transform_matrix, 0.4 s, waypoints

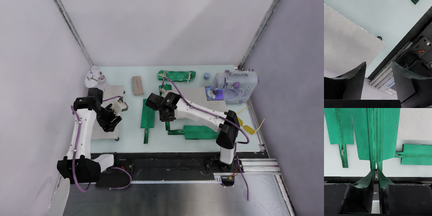R 217 8 174, 44 -2 -90, 4 -100 4, 8. L 176 307 189, 18 -24 -95, -81 -58 -1, 54. Camera -183 19 958, 51 2 -86, 0 -100 -2
right matrix: 0.896 0.039 0.443 0.217 0.053 -0.998 -0.020 0.008 0.441 0.042 -0.896 0.174; gripper: 0.008
left matrix: 0.553 -0.813 0.183 0.176 -0.776 -0.582 -0.242 0.307 0.303 -0.008 -0.953 0.189; gripper: 0.054

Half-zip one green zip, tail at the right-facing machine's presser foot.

right matrix: 0.839 0.115 0.532 0.234 0.102 -0.993 0.053 -0.030 0.534 0.009 -0.845 0.196; gripper: 0.002
left matrix: 0.308 -0.951 0.024 0.158 -0.945 -0.309 -0.104 0.279 0.106 0.010 -0.994 0.177
